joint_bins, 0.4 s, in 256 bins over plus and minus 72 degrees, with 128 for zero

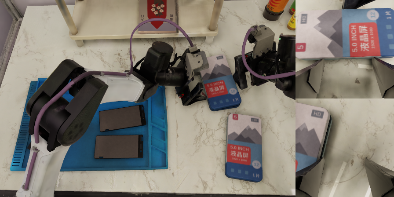R joints 0 104 52 7 -17 -18, 432 -255 31, 69 32 -65, 43 -90 1, 75. L joints -37 133 79 26 39 18, 394 -115 19, 17 -92 -36, -98 -19 1, 86. Camera 1 1 701, 45 6 -89, 3 -100 -5

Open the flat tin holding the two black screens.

128 124 131 122 125 132 225 128 128 128 128 128 128 255
